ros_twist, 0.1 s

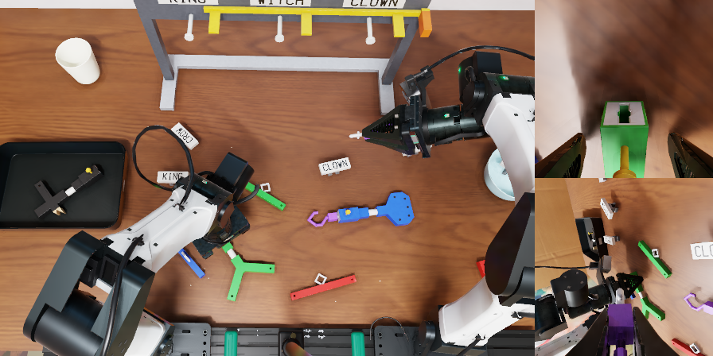R 343 -132 191, 7 88 -48, -12 -47 -88, 13. L 203 138 16, 0 -1 -100, 59 -81 1, 56. Camera 10 43 892, 34 1 -94, 1 -100 0

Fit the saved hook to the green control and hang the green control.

right_twist: {linear: {x: 0.000, y: 0.000, z: 0.000}, angular: {x: 0.00, y: 0.00, z: 0.00}}
right_gripper: {position: 0.000}
left_twist: {linear: {x: 0.000, y: 0.000, z: 0.000}, angular: {x: 0.00, y: 0.00, z: 0.00}}
left_gripper: {position: 0.016}
